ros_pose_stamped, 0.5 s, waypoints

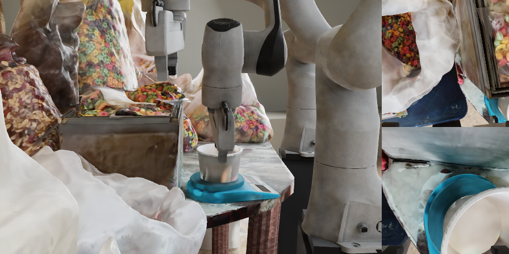R 240 155 123, 2 -14 -99, 17 -98 14, 66. L 332 310 312, -2 -1 -100, -1 -100 1, 78. Camera 184 1150 386, 12 -97 -21, -99 -12 0
right_pose: {position: {x: 0.2399, y: 0.1547, z: 0.1231}, orientation: {x: 0.994, y: 0.083, z: 0.004, w: 0.073}}
right_gripper: {position: 0.0657}
left_pose: {position: {x: 0.3316, y: 0.3098, z: 0.3116}, orientation: {x: 1.000, y: -0.006, z: -0.009, w: 0.005}}
left_gripper: {position: 0.0779}

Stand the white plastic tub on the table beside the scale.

right_pose: {position: {x: 0.2387, y: 0.1541, z: 0.1009}, orientation: {x: 0.995, y: 0.083, z: 0.003, w: 0.061}}
right_gripper: {position: 0.0659}
